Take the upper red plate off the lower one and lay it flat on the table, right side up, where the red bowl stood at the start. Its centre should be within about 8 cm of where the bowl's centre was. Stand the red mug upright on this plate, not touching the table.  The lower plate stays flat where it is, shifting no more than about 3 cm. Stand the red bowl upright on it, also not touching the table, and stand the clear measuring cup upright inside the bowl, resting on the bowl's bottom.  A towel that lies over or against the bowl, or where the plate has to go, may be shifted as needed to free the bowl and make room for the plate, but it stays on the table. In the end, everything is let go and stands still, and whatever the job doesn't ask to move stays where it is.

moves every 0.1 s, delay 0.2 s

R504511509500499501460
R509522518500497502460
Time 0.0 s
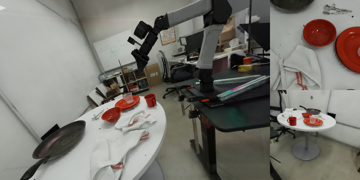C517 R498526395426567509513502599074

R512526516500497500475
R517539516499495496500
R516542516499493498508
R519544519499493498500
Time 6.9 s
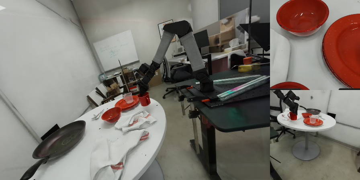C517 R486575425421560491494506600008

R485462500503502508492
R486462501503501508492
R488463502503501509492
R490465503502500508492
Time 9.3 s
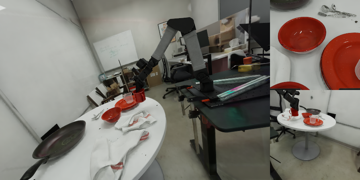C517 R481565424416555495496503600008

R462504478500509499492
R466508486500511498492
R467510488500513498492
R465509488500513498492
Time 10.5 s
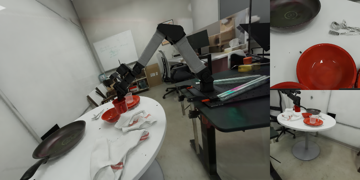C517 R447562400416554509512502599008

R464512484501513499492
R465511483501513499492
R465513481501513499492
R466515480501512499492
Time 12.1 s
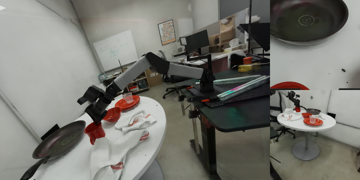C517 R415576366421556525531501595008

R498521496502503500492
R498522496501503500492
R499524497
R499525498
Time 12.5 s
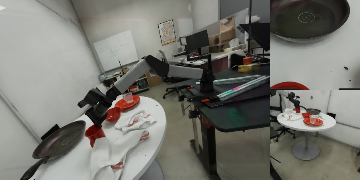C517 R415579365421555526532502595008

R500526498502502500492
R500525498502502499492
R502525499503502498492
R504526499503502497492
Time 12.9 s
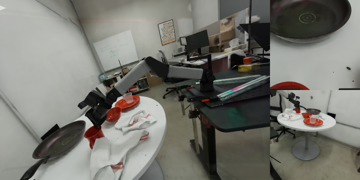C517 R413580364420554526532503595008

R504525500503502497492
R503523500503502498492
R503522500503502498492
R503520500502502498492
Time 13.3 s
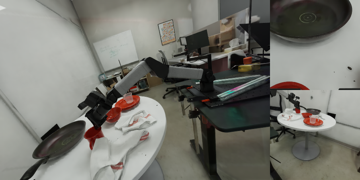C517 R413581364420554526533503595008

R503514500
R501505501
R501503501
R501503501
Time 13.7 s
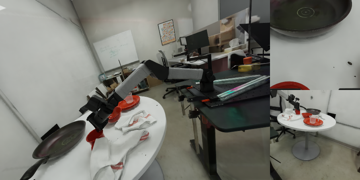C517 R414585364421554528534501594008

R501503501
R501503501
R501503501
R501503501
R501503501
R501503501
R501503500
R501503500
R501499501
R501496501
R501496500500500499526
R501496500500500499526
R501496500500500499524
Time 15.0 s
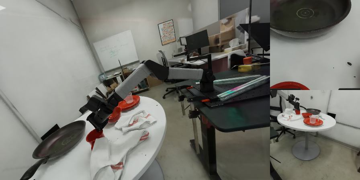C517 R414585364421554528534501594009

R500494500
R500494500
R499494500
R498493500
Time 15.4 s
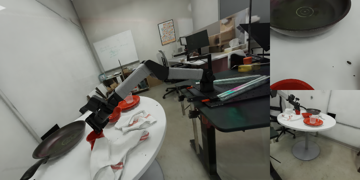C517 R415586364422555529534500594035

R497485500
R497479500
R497470499
R496461499
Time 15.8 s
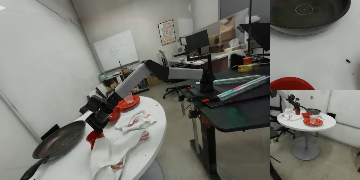C517 R415585364423556529534499594035

R507458503498499502500
R518457507497499501500
R532464512496498497535
R534464514495497496535
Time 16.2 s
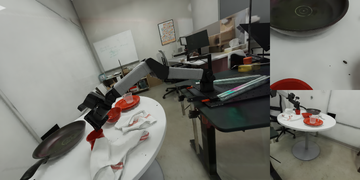C517 R417582365425559529534497594035

R531467516494498497522
R532476521494498496500
R536485523494498494500
R538491521494498493500
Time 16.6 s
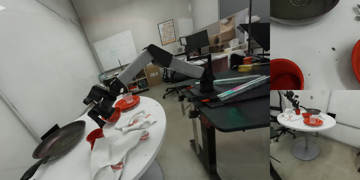C517 R428577368429565527532497595071

R538492521493497492500
R539491520493497492500
R536489518494497493500
R526486513495497497500
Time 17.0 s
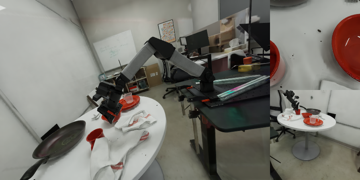C517 R441580375437574524532497595071

R522486510496496499500
R521487509497496499500
R519487509498496500500
R516486510498497501500
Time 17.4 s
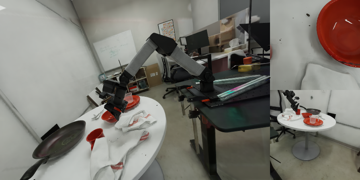C517 R450581380443579521533498595071

R513485509498497502500
R511484508498497502500
R509484507499497502500
R509484507499497502500
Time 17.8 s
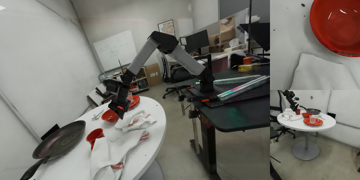C517 R454582382445582519532499595071

R510485507499498502500
R510485507499498503500
R507484506499498503500
R504484504499498503500
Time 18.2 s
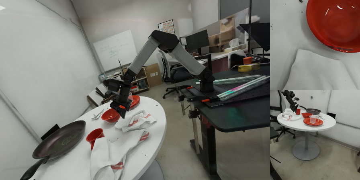C517 R457583384447582519531499595071

R503483503499498503500
R503483503499498503500
R502483503499498503500
R502483503499498503500
R502485503500498503500
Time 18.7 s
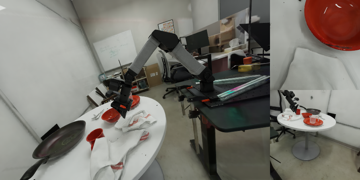C517 R458583384447582518531499595071

R502491502
hold
R501504500
R501504500
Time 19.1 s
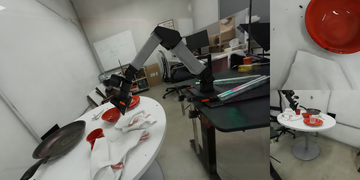C517 R458578385444581517530500596071

R500502500
R500503500
R500502501
R500502500
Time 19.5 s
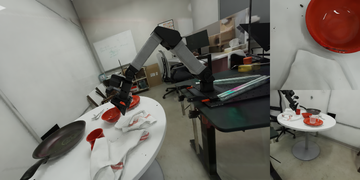C517 R458578385444581517529500596071

R500502500
hold
R500502500
R493515503
R486527505
R484541507
R486548507500500496500
R486536504
R484524502
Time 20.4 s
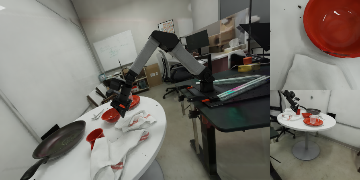C517 R455588387444581518530500595071

R482515501
R484516501
R490516501
R492517500
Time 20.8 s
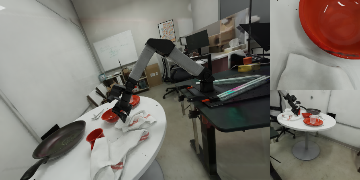C517 R453593387444581517530500595071

R492518500
R493521500
R496522500
R499522500499500497460
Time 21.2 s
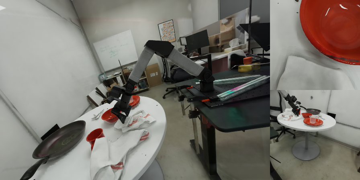C517 R451594387442580517530501596071

R501521500499500497460
R502521499499500496460
R502518499499500496465
R503519498499500496483
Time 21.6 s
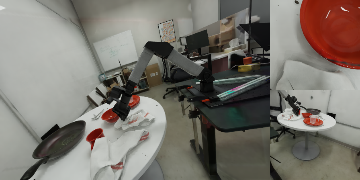C517 R449595388441579518529501596017

R502514498499500497490
R503512498499500497490
R504511498499500497490
R506506498499500497490
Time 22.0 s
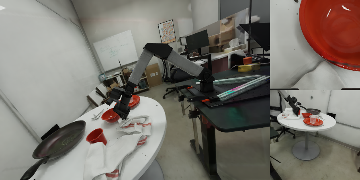C517 R449597388441579518529500596010

R507501497
R507500498
R506500498
R506500498
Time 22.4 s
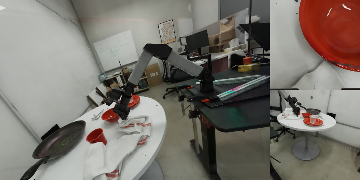C517 R449597388442580518529500596010

R506500498
R506501498
R506500498
R505500498
R504500498
R504500498
R503499498
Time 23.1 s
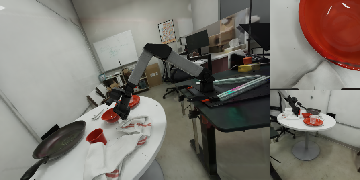C517 R449598388443580517530501595010

R503499499
R503499499
R502499499
R502499499
hold
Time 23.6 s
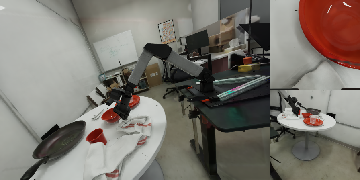C517 R450598388443580517530501596010

hold
hold
hold
hold
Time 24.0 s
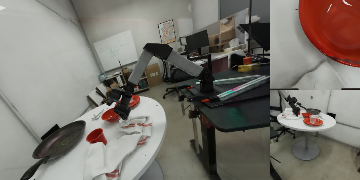C517 R450598388444581517529501596010

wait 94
R506497506500498500491
R512494513500496500491
R520493516500494500491
R522493520500493501491
R514493516501495501491
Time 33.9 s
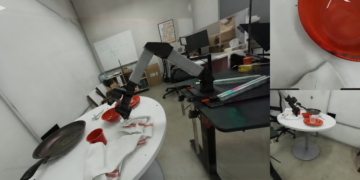C517 R453598388444582515528501596009

R513493513501495501491
R511494510501495502491
R513494510501495502491
R509494509501496502491
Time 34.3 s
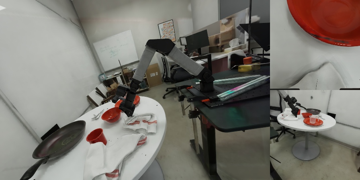C517 R460598392445582512523501597009

R507496508501496502491
R505497507501497503491
R506498507501497502491
R508500507501497501492
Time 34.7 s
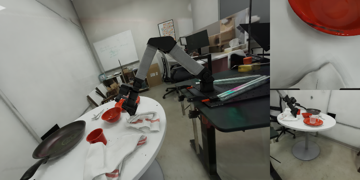C517 R463598393443582510519501598009

R508501508
R508502507
R506502507
R505501507
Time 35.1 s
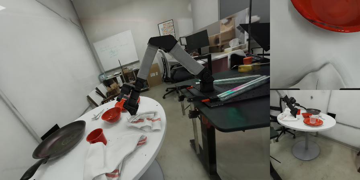C517 R465598394442581509517502599009

R504501506
R504501506
R504501506
R504501506
R503501506
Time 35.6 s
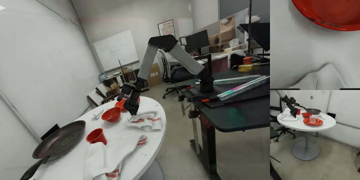C517 R465598394442581508516502599009

R502501505
R502501503
R501501503
R501501503
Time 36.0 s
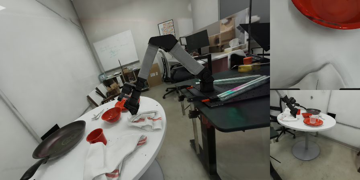C517 R466598394442581508516502599009

R500501502
R500501502
R500501502
hold
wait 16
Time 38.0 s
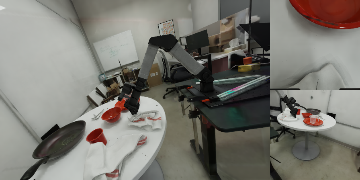C517 R466598395442581509516501599009

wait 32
R500499500499499500526
R500499500499499500526
R500499499499499500523
R501500498499499500505
R501500495
R501500495
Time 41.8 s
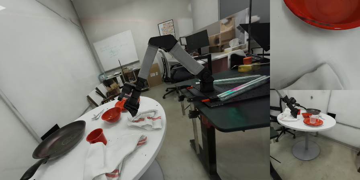C517 R466598396442581510517500598032

R501500496
R501492496
R501484496
R500471496
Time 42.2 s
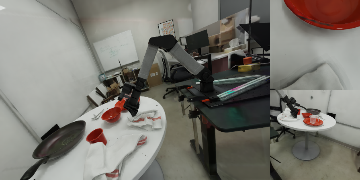C517 R466598396442581510517500599032

R498457497
R491444487500499504500
R480431478501498509500
R472434482501499513500
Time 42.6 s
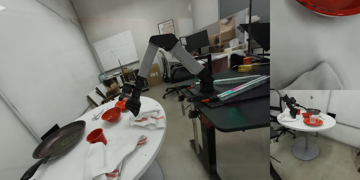C517 R472598395450586508516501599032

R466436474501497516500
R469443469501497515500
R472447461501496513500
R474450469501497512500
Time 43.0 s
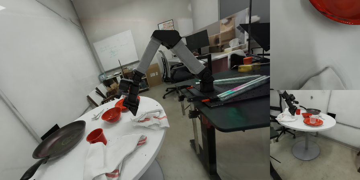C517 R470590389450587505512501599033

R472452469501498513500
R471456468501498513500
R472461462501497512500
R475465467501498511500
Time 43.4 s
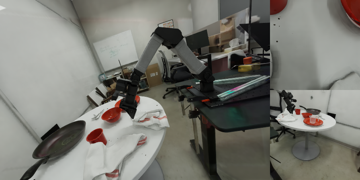C517 R467586376448586500504502600033

R477471467501498510500
R479477466501498508500
R478480460501497507500
R480480467500498507500
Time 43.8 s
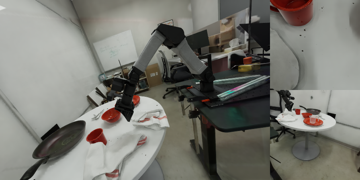C517 R462582364444583496496502600033

R480478466500498508500
R479477465500498508500
R477477460500497508500
R480477464500498508500
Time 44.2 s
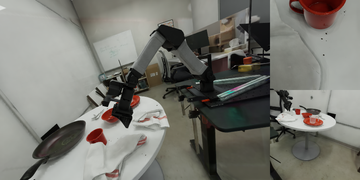C517 R460583354445583493490502600033

R481478469500499507500
R482478475500501507500
R481478478500502507500
R483477479499502507500
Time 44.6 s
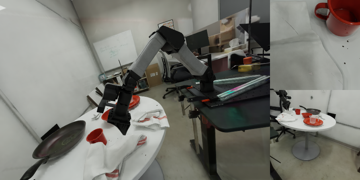C517 R458583343445583490484502599033

R484477480499502507500
R485477483499503508500
R485477485499503508500
R486478486499503507500
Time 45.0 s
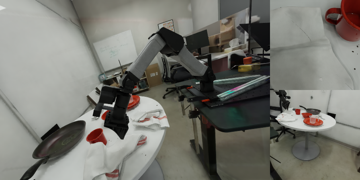C517 R456583338445583489483502598033

R485478486499502507500
R486478486500502507500
R487478488500502507500
R488477490499503507500
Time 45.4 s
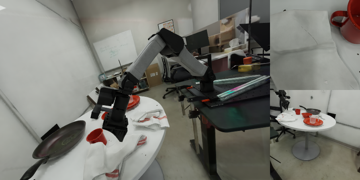C517 R455583335445583489483502598033

R488477493499503507500
R488477494499503507500
R488477494499503507500
R488477495499503507500
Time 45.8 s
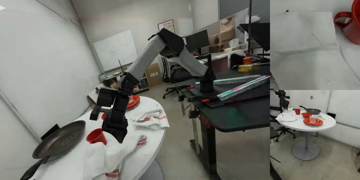C517 R455583334445583489482502598033

R490480495499502506500
R494485497500501504500
R496488498500501503500
R497490499
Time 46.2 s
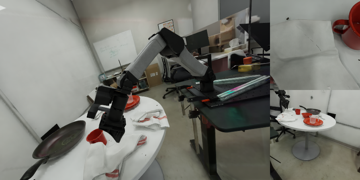C517 R453580333442581490484501599033

R499493500
R499494499
R500494499
R500494499
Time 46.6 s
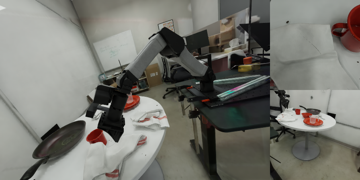C517 R452579332440580490485500599033

R500494499
R500494499
R499494500
R499494500
R500495500
R500496500
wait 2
R501503500
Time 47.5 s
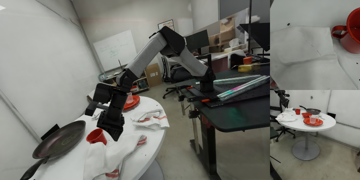C517 R452577332439579490485501599033

R501503500
R501503500
R501503500
R501503500
R501503500
R501503500
R500503500
R499517501
R497532503
R497546504
R504565508502500494500
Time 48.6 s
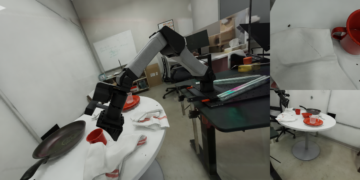C517 R451576332437577489485501599033

R509574511503500491500
R512576511504499490500
R512564510503499492500
R510553510503500493500
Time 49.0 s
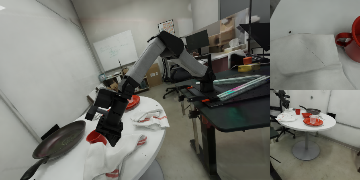C517 R448586331435575488485502599033

R510542510503500494500
R510537510503500494500
R512535513502500494500
R515535516502499493500
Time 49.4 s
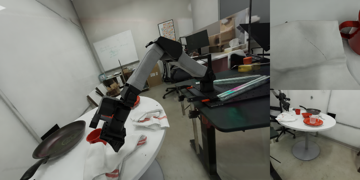C517 R448590331435575488485502599033

R517534518503499493500
R515529520503500494500
R511523518502500495500
R513523520502500494500
